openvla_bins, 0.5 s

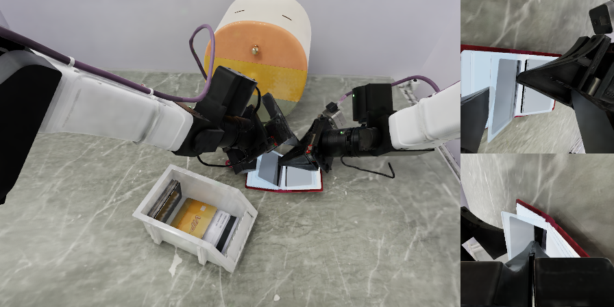R 118 11 631, -73 3 68, 56 61 57, 0. L 95 -3 600, 62 3 78, 69 -49 -53, 91. Camera 501, 3 -66 -75

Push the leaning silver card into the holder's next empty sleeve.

128 128 128 128 128 128 0 130 126 124 130 129 127 254
